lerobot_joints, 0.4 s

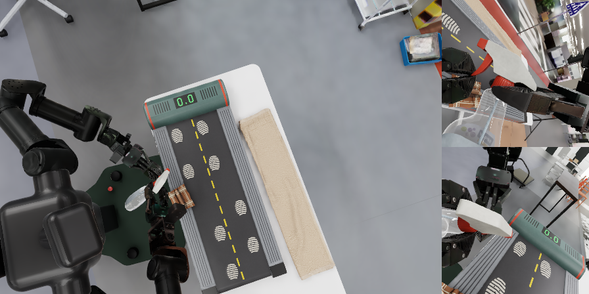R joints 59 -142 -39 -139 -130 -5 0, 252 90 238, -2 82 -57, 65 -42 -63, 30. L joints 65 57 19 -144 16 -5 -15, 273 115 200, 56 -77 -32, -83 -50 -25, 0. Camera 490 21 1477, 4 12 -99, 97 -25 1
{"right_j1.pos": 58.8, "right_j2.pos": -141.6, "right_j3.pos": -39.3, "right_j4.pos": -139.4, "right_j5.pos": -130.4, "right_j6.pos": -4.7, "right_j7.pos": -0.1, "right_grip.pos": 32, "left_j1.pos": 65.0, "left_j2.pos": 56.5, "left_j3.pos": 19.0, "left_j4.pos": -143.7, "left_j5.pos": 16.3, "left_j6.pos": -5.0, "left_j7.pos": -15.4, "left_grip.pos": 0}

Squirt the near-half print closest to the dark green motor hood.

{"right_j1.pos": 61.2, "right_j2.pos": -143.9, "right_j3.pos": -39.4, "right_j4.pos": -137.2, "right_j5.pos": -130.1, "right_j6.pos": -5.7, "right_j7.pos": -0.6, "right_grip.pos": 0, "left_j1.pos": 64.8, "left_j2.pos": 56.7, "left_j3.pos": 18.9, "left_j4.pos": -145.0, "left_j5.pos": 17.1, "left_j6.pos": -7.1, "left_j7.pos": -16.2, "left_grip.pos": 0}
